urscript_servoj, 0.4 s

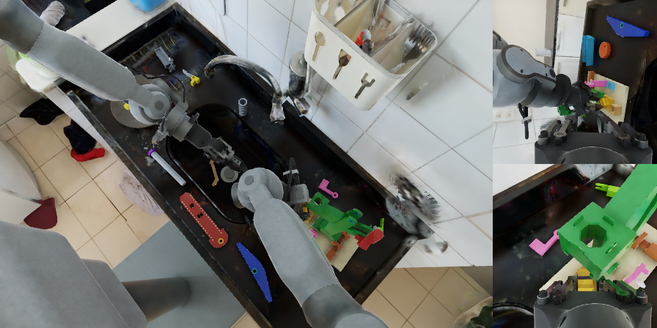R joints 27 64 -89 94 154 29 73, 542 -159 205, 40 -32 -86, -62 -78 1, 24. L joints -53 -47 127 -106 14 -13 -31, 457 29 344, 24 -89 -39, -12 37 -92, 31. Camera 293 -157 1080, 23 25 -94, 73 -68 0
servoj([0.4767, 1.1108, -1.5454, 1.6324, 2.6960, 0.5120, 1.2656]) # right
rq_move(187) # right
servoj([-0.9252, -0.8239, 2.2150, -1.8455, 0.2384, -0.2322, -0.5475]) # left
rq_move(167) # left

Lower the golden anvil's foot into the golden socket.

servoj([0.4766, 1.1106, -1.5450, 1.6320, 2.6971, 0.5114, 1.2644]) # right
rq_move(147) # right
rq_move(165) # left
